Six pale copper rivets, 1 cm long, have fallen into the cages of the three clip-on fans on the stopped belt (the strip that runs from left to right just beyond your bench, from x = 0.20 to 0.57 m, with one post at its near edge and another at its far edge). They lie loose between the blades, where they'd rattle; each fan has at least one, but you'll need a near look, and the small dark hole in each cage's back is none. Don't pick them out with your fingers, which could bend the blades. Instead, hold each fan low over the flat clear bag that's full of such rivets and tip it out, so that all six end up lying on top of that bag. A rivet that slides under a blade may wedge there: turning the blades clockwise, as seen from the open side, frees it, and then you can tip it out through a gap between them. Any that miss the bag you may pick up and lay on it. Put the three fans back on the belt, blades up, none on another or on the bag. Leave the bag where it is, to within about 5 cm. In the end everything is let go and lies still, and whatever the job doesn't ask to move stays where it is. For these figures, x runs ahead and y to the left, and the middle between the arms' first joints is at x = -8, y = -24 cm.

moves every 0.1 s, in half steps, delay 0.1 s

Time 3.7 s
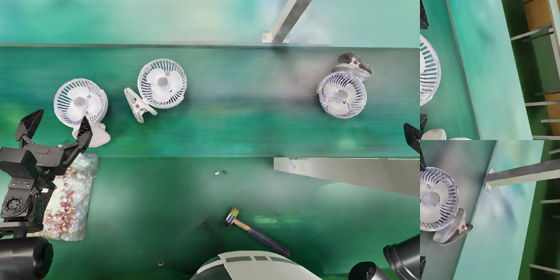C585 R628639276466557574591501541093e595633175 L414654280499543590598516494093e422608138

L560520514503474480500e524530513
L562522507499474482500e524528513
L564522500498476483500e524528513
L567518498496478484500e522526515
L564520492493480484500e522524515
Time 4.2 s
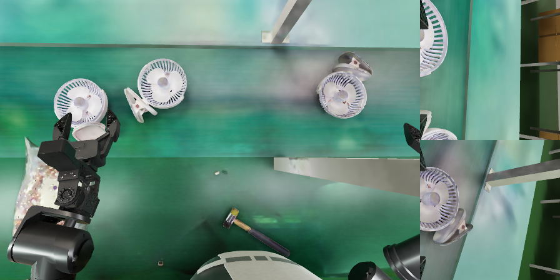C585 R628639276466557574591501541093e595633175 L427660281483545587598502518093e428615141

L565516490492482486500e522524515
L563514485492484488500e521522513
L561512483490486490500e518518513
L559512480490488490500e517516512
L554506482493492493500e517516512
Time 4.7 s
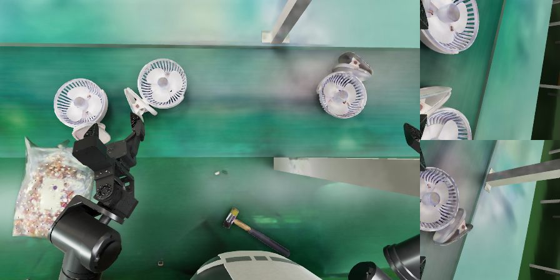C585 R628639276466557574591501541093e595633175 L440664276474555580594496533093e432620144

L549506482492492494500e517514509
L543504484492494494500e514512512
L537500487495496494500e511510509
L529500489496496496500e508508506
L523500492e507506504
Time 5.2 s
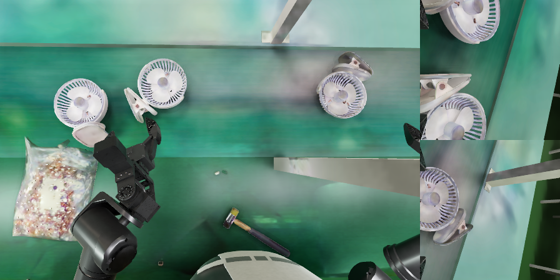C585 R628639276466557574591501541093e595633175 L449666272472561574592495539093e435622146

L516498496499498499500e504504504
L506498497e503502503
L504498502
hold
hold
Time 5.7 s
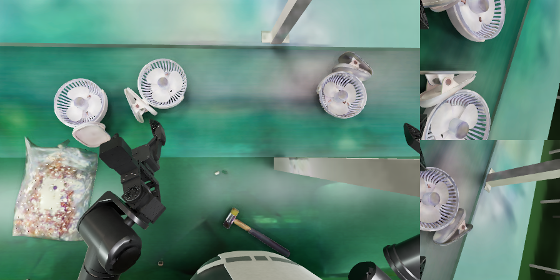C585 R628639276466557574591501541093e596633176 L451666271472561574592495540093e436623147

hold
R496500507500498500500e503500503
R484504526501492501500e509498516
R466506554501482501500e520496533
R448508576501472501500e531492550
R435510592500466500500e539486565
R427514597499464499500e545480573
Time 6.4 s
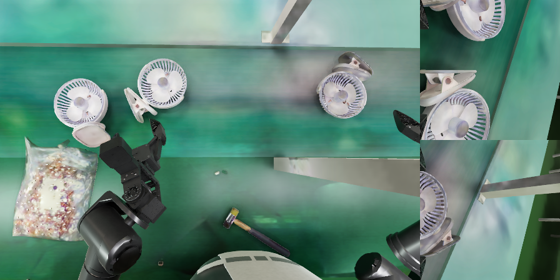C585 R619642289453557567582501557093e602631184 L451665271472561574592494540093e436623147

R424518597497460497500e549472578
R428524590495460494500e553462582
R441532580490464490500e554454584
R461540567486468485500e553446579
R487544553485472484500e553440574
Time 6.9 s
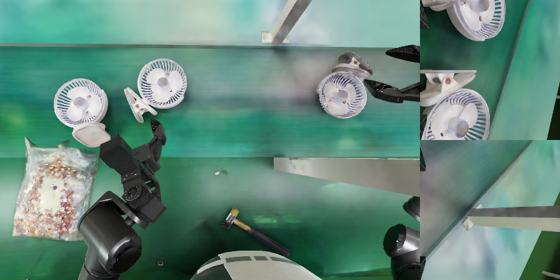C585 R603649310438564545560501580093e614622202 L451665271472561574592494540093e436623147

R516546540484478483500e551436565
R543546525482486481500e547434555
R566542515484492480500e544436544
R582536505485498481500e537440534
R588528497488502484500e532448525
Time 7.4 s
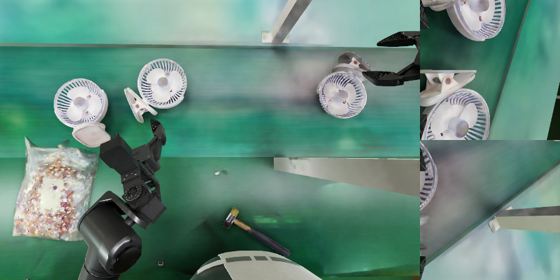C585 R614660316444578528550505586093e625607215 L451665271472561574592494540093e436623147

R582518494489504486500e526456516
R568512493492506488500e519466512
R541504497496504493500e511480506
R517502498e506492503
hold
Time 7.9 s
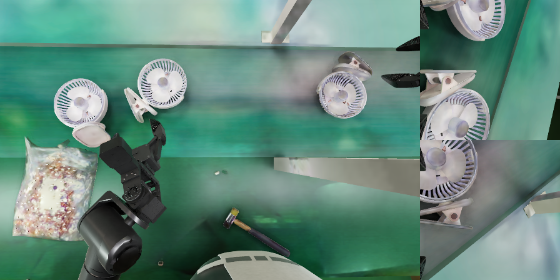C585 R628663315452584525553506584093e630600218 L451665271472561574592494540093e436623147

hold
hold
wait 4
R500510500500500500460 L500510503500500500460
R499520501500500500460 L498522507500500500460
R496528501499500501464 L497532508497500500460
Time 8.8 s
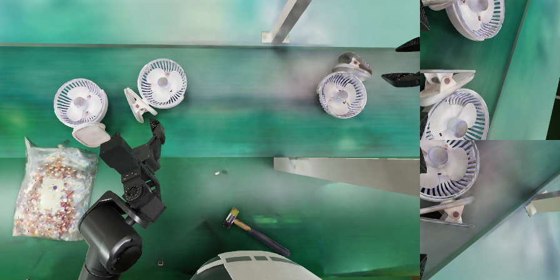C585 R629665315452584525554505584073e629600218 L451667272472561574591494540074e436623147

R491528503499500501479 L497532508497500500465
R494526503500500500494 L497532508500500500481
R493526501 L498534507500500500490
R493528501 L498534507
R493528501 L497532508
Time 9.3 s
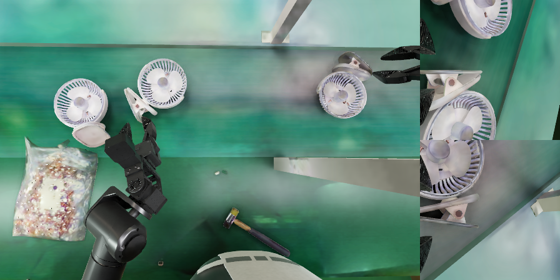C585 R628671315452584525553505584052e627600220 L450674274471561574591494540040e437624149

R494520503 L497524506
R494520503 L498524504
R494524503 L498526507
R493524501 L498528507
R493522501 L497526508499500501494
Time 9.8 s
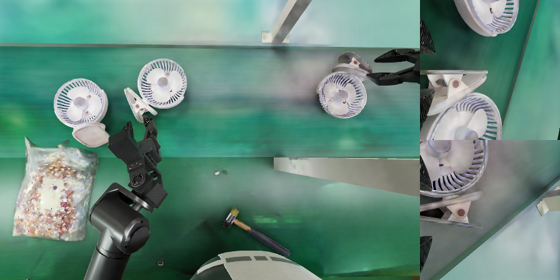C585 R627677316452584525554505584052e625600223 L450680276471561574591494540039e438626151

R491524503 L497526508500500500494
R491526503500500503489 L495528510499500499490
R491526503499500501489 L494528508497500500493
R494514503499500501460 L497516506500500500467
R493504501500500500460 L500508500500500500470
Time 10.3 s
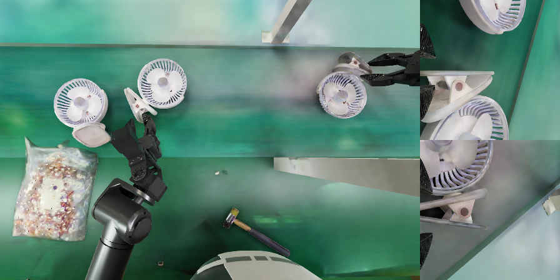C585 R626682316451584525553506584036e622599226 L448685279471561574591494540022e439627153

R497500500500500500464 L501504499500500500479
R497500500500498500473 L500504497
R499502499500500500473 L500506497
R497502500500500500473 L500504497497500500495
R497476500 L499478499
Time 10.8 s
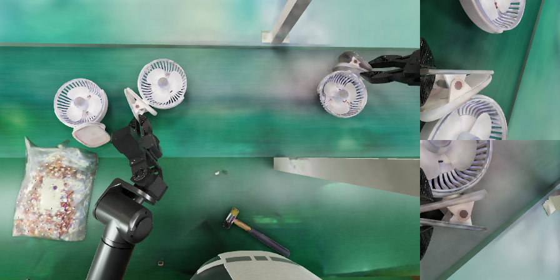C585 R626682317452584525553505585028e622600226 L449685279471561574591494540006e439627153

R499450499 L499452499
R497444503 L493444501503502500495
R496458501503496500490 L490448504504504502495
R483452497500492500490 L463434491501520501495
R475432494500488500490 L442404483503534500495
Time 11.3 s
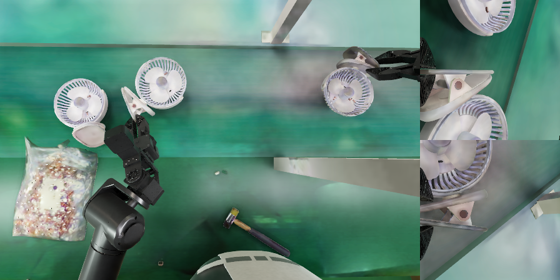C585 R624671315451584523552507585028e626600221 L449675277478564574594493534005e432621150

R465422498503484500490 L414386482505538506495
R465426495503484500490 L417388479505538506495
R470440495501488499490 L427410481503530506495
R479452498501490499490 L440428486503524506495
R480460497500490500490e516478499 L451438489501522504495
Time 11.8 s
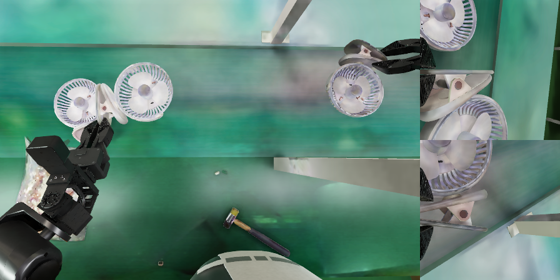C585 R616655314448584518541506591028e629599219 L432653271501562578600493504005e412601142

R482458498500492500490e518476499 L452438487501522504495
R492472500 L469458496504512504495
R496488501 L484480501
L501494501
L503494503
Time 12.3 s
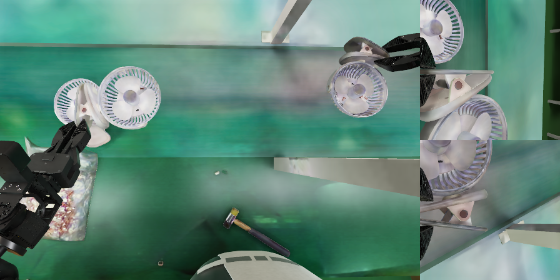C585 R614651314448584516538506592028e631596219 L426646269507562578600495495005e409592138

R500496500 L503494503
R500496500 L503494503
L503496503
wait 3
L497498503e499498501
L487498504e497496500
L469498508503502500495e496492498
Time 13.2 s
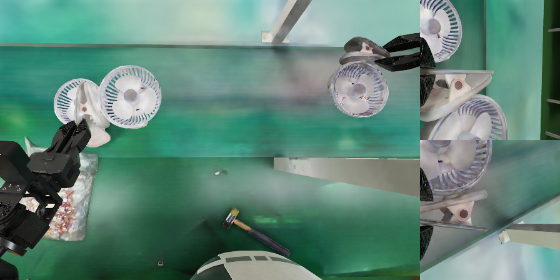C585 R614650314448584516538506592028e631596219 L426645270508561579600494494006e409592138

L452500510506504503495e496486496
L439500508506504503495e495484494
L432498507504506504495e493480496
L422496502505508509495e493478496
L417496496507512510495e492476494
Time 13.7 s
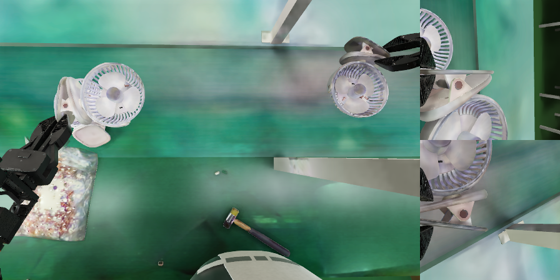C585 R614650314448584516538506592028e631596219 L413643273512556582599498487006e407588137

L417498485503516511495e492474494
L416500475498518513495e490472495
L417500468497520514495e492472497
L422504458494522514495e492472497
L428508447491524514495e492472497
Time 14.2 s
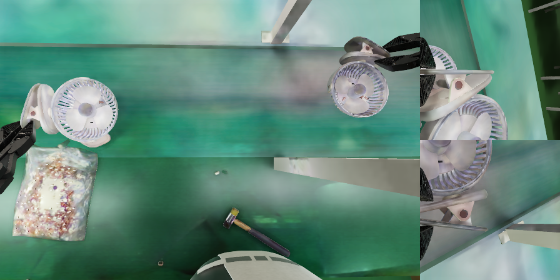C585 R614650314448584516538506592028e631596219 L395643266522558578594508467006e406582136

L431508439487524515495e493472498
L435512432484522515495e493474498
L442510431483522514495e494476500
L450512429481520509495e494480500
L455510435483516508495e496482501
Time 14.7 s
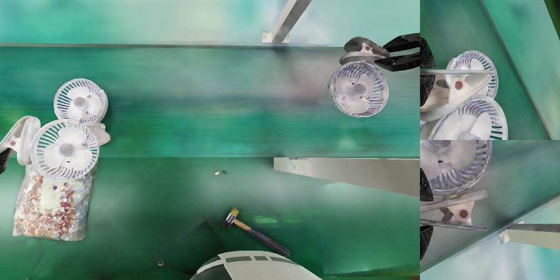C585 R614650314448584516538506592028e631596219 L381645249531571563583512445006e404576136

L463508444486512508495e497484500
L471506458489508505495e497488500
L481504474491504503495e497492503
L490502490e499496501
L496500498
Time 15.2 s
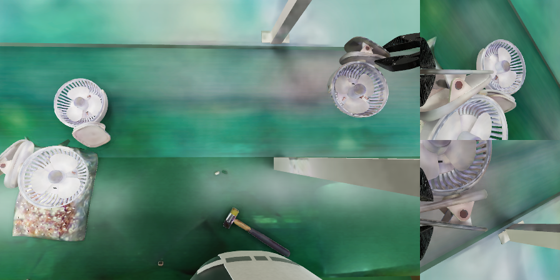C585 R614650314448584516538506592028e631596219 L376647240533577555578510438006e403574136

hold
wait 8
L496498504501502504495e499502501
L484496512504510513495e495506510
L470492523508520523495e490512521
L458490531508530531495e485516531
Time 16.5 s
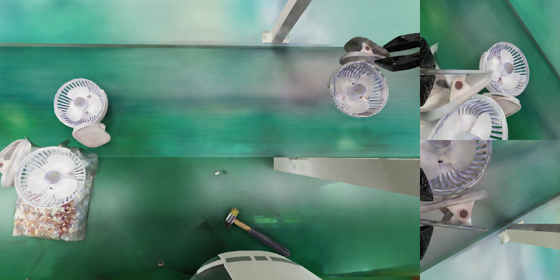C585 R614650314448584516538506592028e631596219 L373646242529579554572519433006e402575138

L452492531506536538495e481516538
L450494531503540544495e480516543
L448500521499542545495e480514543
L450502514495542541495e482512545
L455506504491538537495e483508543
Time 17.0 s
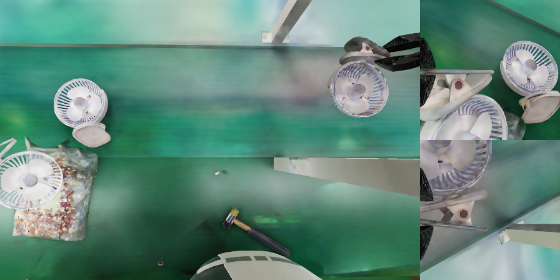C585 R614650314448584516538506592028e631596219 L360646247516588545531539413005e398578147

L458506499489530532495e486506535
L466504496491524525495e491504528
L480502499494514514495e494502517
L493500501497504506495e497500508
hold
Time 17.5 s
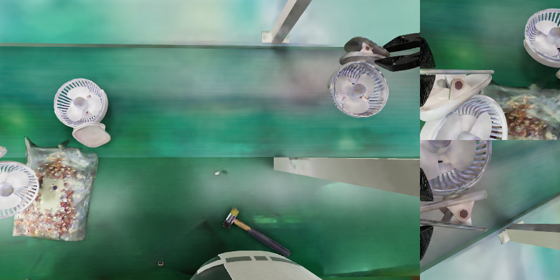C585 R614650314448584516538506592028e631596219 L353647246506593536508536407005e396579153

hold
hold
hold
L510496496504500507495
L520492492507500516495
L529490492509500519495
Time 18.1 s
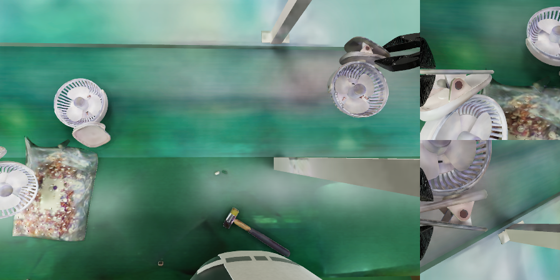C585 R614650314448584516538506592028e631596219 L354646245500593538506538408005e398581150

L530488494509500519495
L530488494508500517495
L530488494507500519495
L530488494508500520495
L531488492509502519495
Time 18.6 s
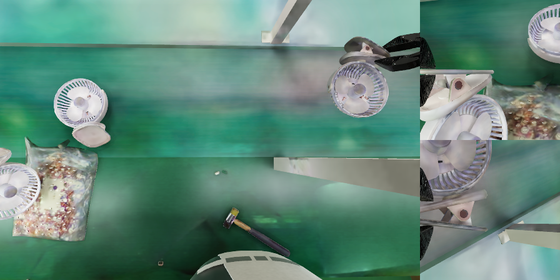C585 R614650314448584516538506592028e631596219 L360643243483589543499544410005e406586137

L531492492508500517495
L531494492505498517495
L534494495505500517495
L534494495507500519495
L523498495504500510495
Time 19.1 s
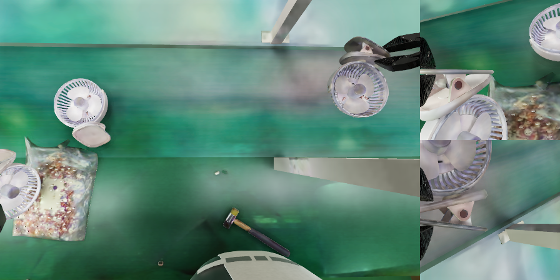C585 R614650314448584516538506592028e631596219 L366641241468582548492548413006e415590129

L524500496504500510495
L523496495505498517495
L536498494505500517495
L537496495505500517495
L524498496504500510495
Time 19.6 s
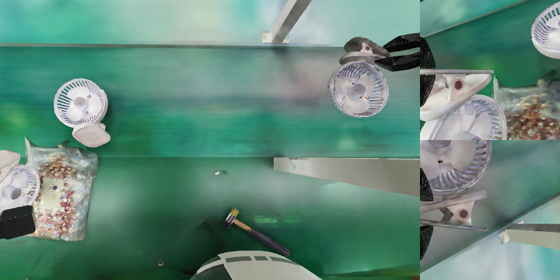C585 R614650314448584516538506592028e631596219 L372640239456575550486549414006e423593124

L526500498504500510495
L524498496504496518495
L538502497504498518495
L540504498504498516495
L535506500502496517495
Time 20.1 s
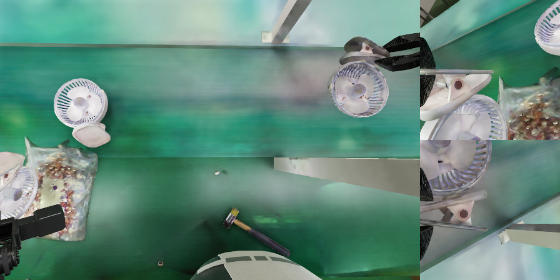C585 R614650314448584516538506592028e631596219 L377639238444566550481549415006e431597121

L535508502502496517495
L538510502502496517495e521516499
L532510502501496516495e510508502
L537512504501498516495
L534510504501498518495
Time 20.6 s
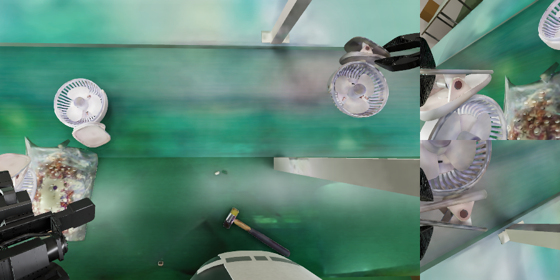C585 R614650314448584516538506592028e631596219 L384640238431553548475546414006e437602121

L535514500501494518495e515524510
L530514499500494514495e498516513
L531518509497496514495
L525518512494492520495
L528522515494490520495
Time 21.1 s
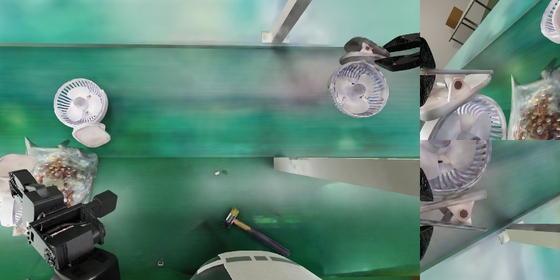C585 R614650314448584516538506592028e631596219 L390642238419541542474539412005e440609125

L519518512497494511495e485526534
L515518513495492510495e473524539
L514514520490492518495
L519520523490490518495
L514516515494492511495
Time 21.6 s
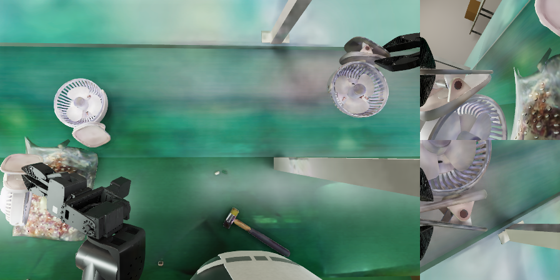C585 R614650314448584516538506592028e631596219 L393646241410531532477529407005e441618136

L511518514493492510495e497526541
L509518516490488515495e500532552
L512518524488488519495
L511514517491492511495
L501514516487492501495
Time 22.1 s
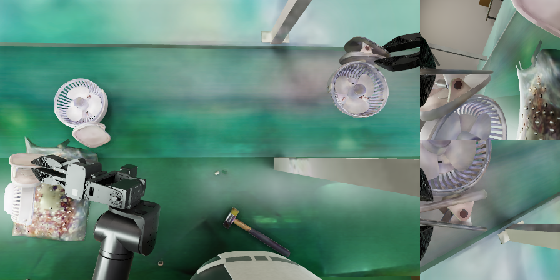C585 R614650314448584516538506592028e631596219 L396650244405523521483519403005e444626147

L491512517482488498495
L485510522480486499495
L482510522479486498495
L481510521478486494495e518522554
L480508522479486492495e523520556
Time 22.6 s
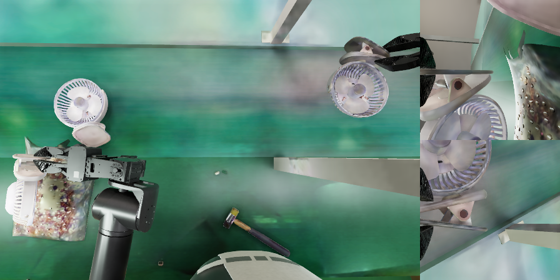C585 R614650314448584516538506592028e631596219 L392654248404528505495499400006e445630157

L481494512488494484495
L481478507496504476495
L482456498506510472495
L480448491509514469495
L479442490509516469495
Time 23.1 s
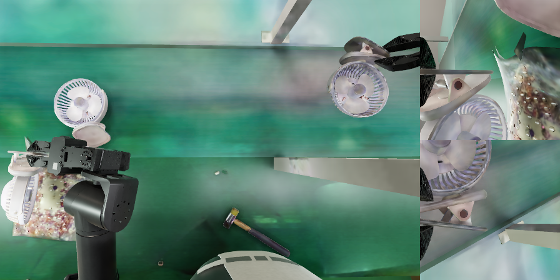C585 R614650314448584516538506592028e631596219 L390651249415552508489497401005e444631160

L478438491511514471495e474486481
L482444492511510476495e478490491
L486452494509506483495
L490460495506506486495
L493462498505508485495
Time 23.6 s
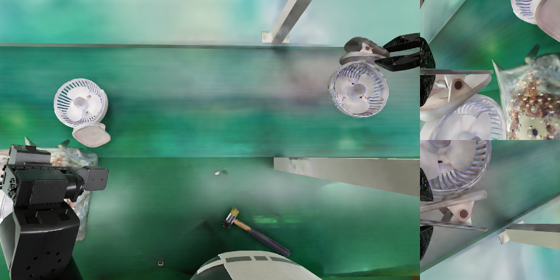C585 R614650314448584516538506592028e631596219 L388641248431569520479508403005e438628156

L492474500503504492495
L489484500e483492497
L499496501e490494495
hold
hold
